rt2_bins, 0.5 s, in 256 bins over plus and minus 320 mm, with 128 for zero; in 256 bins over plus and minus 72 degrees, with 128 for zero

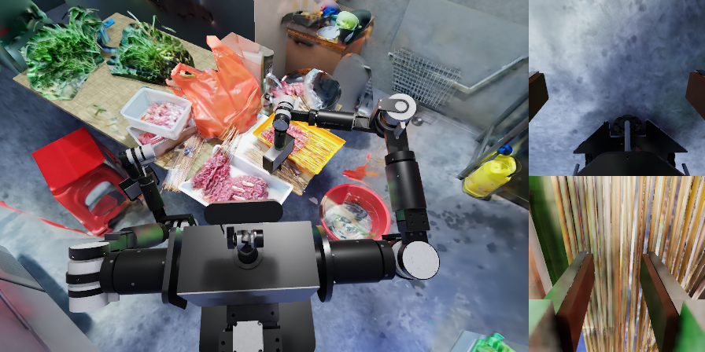R 432 -114 54, 0 0 -100, 75 -66 0, 24. L 408 471 -104, -7 2 -100, 66 -75 -6, 74. Camera -184 -32 1048, 51 -2 -86, -5 -100 0

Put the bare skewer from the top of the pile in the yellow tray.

0 128 128 127 128 128 128 170 128 128 128 128 128 128 0
